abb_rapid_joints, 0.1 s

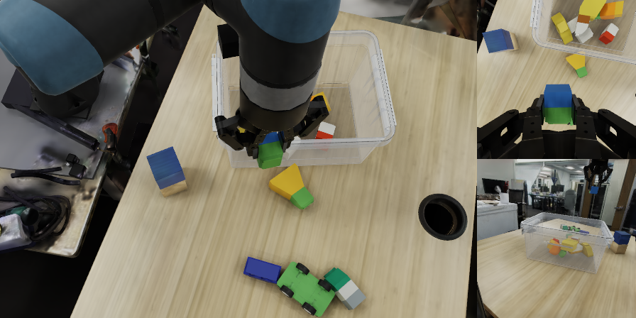R joints -219 -86 86 -90 -90 -151, 490 -223 296, 1 0 -100, 92 38 1, 30. Camera 491 -461 800, -7 38 -92, 99 17 0
MoveAbsJ [-218.8,-86.1,85.6,-89.6,-89.9,-151.2], vmax, fine, tool0;
g_MoveTo 29.8;

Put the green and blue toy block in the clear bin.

MoveAbsJ [-217.9,-86.3,86.8,-90.4,-89.8,-151.6], vmax, fine, tool0;
g_MoveTo 0.0;
